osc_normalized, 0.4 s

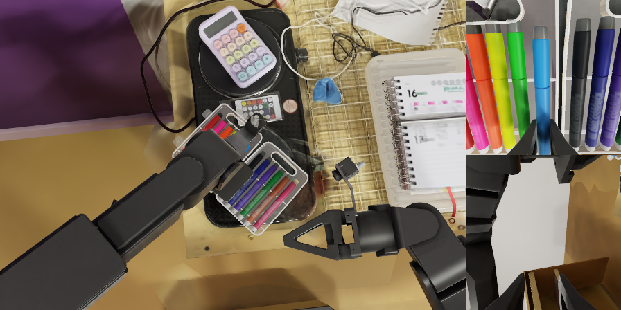R 399 -25 218, 1 97 -24, 0 -24 -97, 29. L 531 68 85, 4 -5 -100, -76 -65 0, 11. Camera 385 66 899, 21 -3 -98, -12 -99 0

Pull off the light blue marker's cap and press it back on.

[0.000, 0.000, 0.000, 0.000, 0.000, 0.000, 0.40, 0.028, -0.018, -0.031, 0.000, 0.000, 0.000, 0.90]
